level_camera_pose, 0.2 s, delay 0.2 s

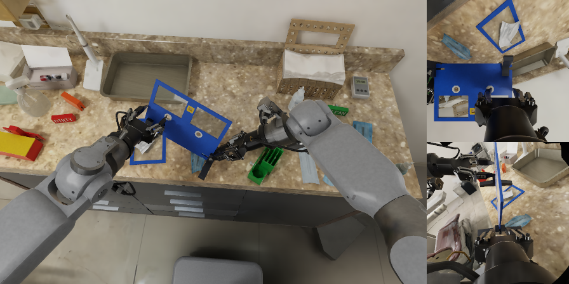R 2 717 300, -76 65 -4, 32 42 85, 28. L -163 627 395, 28 50 82, -87 -23 44, 59. Camera 821, 0 90 43, 100 0 0
R500679325424565496532542585028 L459657349528550582413477544059

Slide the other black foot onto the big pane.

R498679326424565496532542585000 L459657349528550582413477544018
